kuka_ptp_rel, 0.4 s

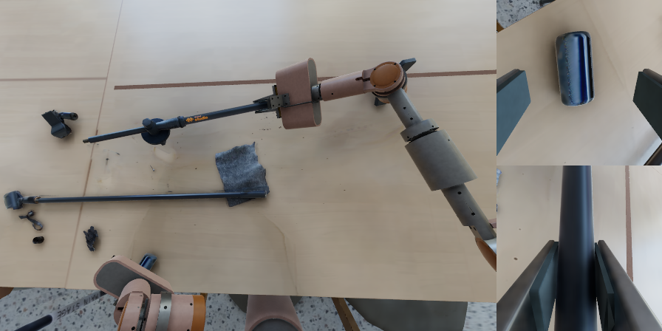R joints 156 -96 -124 -23 78 65 -109, 644 44 103, 15 78 -61, 87 19 46, 20. L joints -76 -106 140 -127 61 139 -156, 213 336 76, -5 45 -89, 53 77 36, 65. Camera 354 51 613, 23 4 -97, 1 -100 -4

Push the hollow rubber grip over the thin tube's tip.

R: GRIP(0.6)
L: PTP_REL {A1 -2.31, A2 -1.86, A3 -14.50, A4 0.28, A5 -11.28, A6 -0.43, A7 3.13}
L: GRIP(52.0)
